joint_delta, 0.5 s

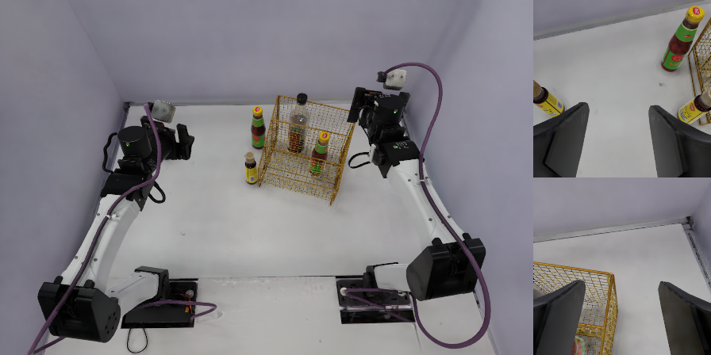R joints 7 76 71 -9 17 5, 430 -291 319, 96 -16 -23, -17 -99 -1, 68. L joints -8 62 56 -9 9 2, 366 232 283, 92 -29 -26, -30 -95 1, 54. Camera -168 2 950, 51 -1 -86, -1 -100 0

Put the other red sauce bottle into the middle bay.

R400520553445332447500 L448634506646544509499
